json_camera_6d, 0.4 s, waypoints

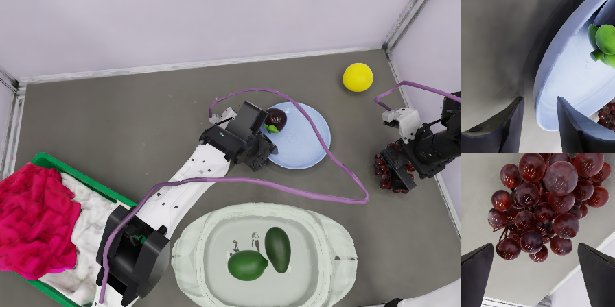R 424 49 720, -11 25 96, 85 -48 22, 85. L 99 4 787, 38 -1 93, 64 -72 -27, 33. Camera 757, 0 -38 -93
{"right": {"position": [0.424, 0.049, 0.720], "rotation": [-0.520, -0.839, 0.158, 0.847, -0.484, 0.219], "gripper": 0.085}, "left": {"position": [0.099, 0.004, 0.787], "rotation": [-0.671, -0.693, 0.264, 0.638, -0.721, -0.270], "gripper": 0.033}}

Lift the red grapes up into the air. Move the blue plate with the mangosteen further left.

{"right": {"position": [0.423, 0.050, 0.723], "rotation": [-0.531, -0.832, 0.159, 0.841, -0.494, 0.222], "gripper": 0.085}, "left": {"position": [0.098, 0.003, 0.788], "rotation": [-0.671, -0.693, 0.263, 0.638, -0.721, -0.270], "gripper": 0.031}}
